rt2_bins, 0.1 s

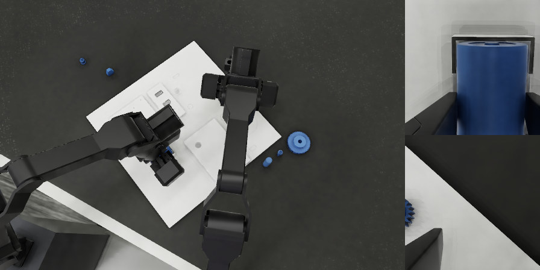R 582 -132 58, 51 10 -85, 20 -98 0, 49. L 344 4 36, 15 -9 -99, -51 -86 0, 30. Camera 185 -180 897, 27 11 -96, 34 -94 -1

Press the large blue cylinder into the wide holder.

0 121 106 129 128 128 119 109 128 128 128 128 128 128 185
